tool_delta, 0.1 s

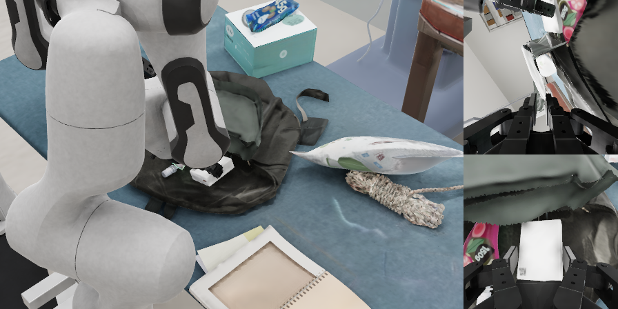R -54 942 994, 39 83 40, 74 -3 -67, 53. L -138 864 1166, 92 16 -35, 0 91 41, 11. Camera 999, 0 68 74, 100 0 0

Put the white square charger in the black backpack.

R513493517504496499460 L500500500500500500489
